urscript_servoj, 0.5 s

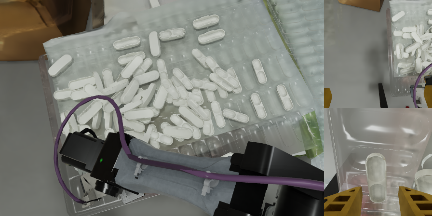R joints 54 104 60 -47 1 -43, 180 29 91, 1 -1 -100, 99 12 0, 35. L joints 12 76 97 -84 7 12, 271 246 385, 46 -2 -89, -3 -100 1, 93. Camera 104 -12 783, 29 -8 -96, -27 -96 0
servoj([0.9368, 1.8138, 1.0471, -0.8120, 0.0144, -0.7531]) # right
rq_move(159) # right
servoj([0.2042, 1.3305, 1.6934, -1.4668, 0.1146, 0.2011]) # left
rq_move(0) # left

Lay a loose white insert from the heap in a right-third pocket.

servoj([0.9473, 1.8205, 1.0443, -0.8003, -0.0046, -0.7686]) # right
rq_move(157) # right
